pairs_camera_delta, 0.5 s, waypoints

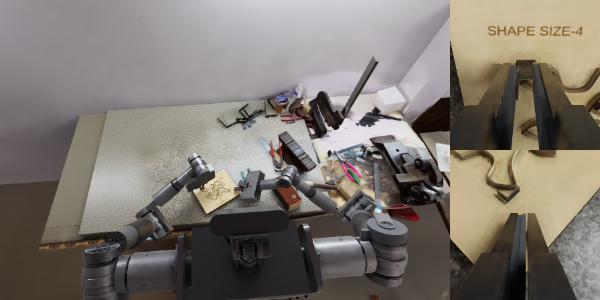R 60 204 1298, -67 21 71, 28 -81 51, 0. L -121 197 1296, 2 53 85, 85 -46 27, 9. Camera 1246, -2 -53 -85

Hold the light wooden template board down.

R: position x=+0 y=+0 z=+0 | L: position x=-1 y=+2 z=+2 rotation rx=-0.1 ry=+0.7 rz=-0.4 grip=-6
